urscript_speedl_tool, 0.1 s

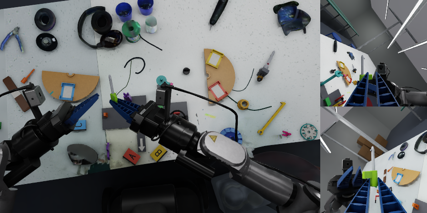R -123 601 113, -88 5 48, 33 79 52, 15. L -169 561 115, 80 -17 57, 17 -85 -49, 14. Camera 859, 0 99 17, 100 0 0

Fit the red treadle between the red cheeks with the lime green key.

speedl(in_tool([0.000, 0.000, 0.000, 0.00, 0.00, 0.00]), a=5) # right
rq_move(251) # right
speedl(in_tool([0.018, 0.036, -0.020, 0.00, 0.00, 0.00]), a=5) # left
rq_move(221) # left
